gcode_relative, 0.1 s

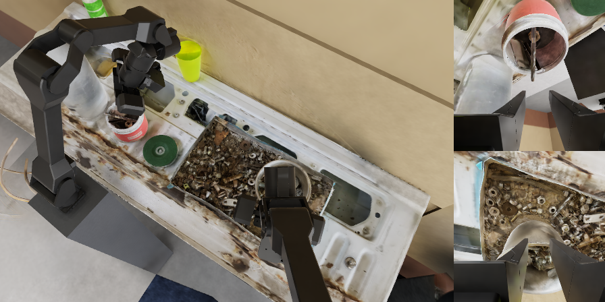R 260 -127 125, 28 10 -96, -34 94 0, 24. L 264 375 157, -45 34 -82, -64 -76 4, 25. Camera 42 -146 914, 33 24 -91, 60 -80 0

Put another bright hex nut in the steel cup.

T1 G91 G1 X-5.6 Y2.5 Z-21.3 A0.0 B0.2 C0.1 S24.2
T2 G91 G1 X0.0 Y0.0 Z0.0 A0.0 B0.0 C0.0 S25.9
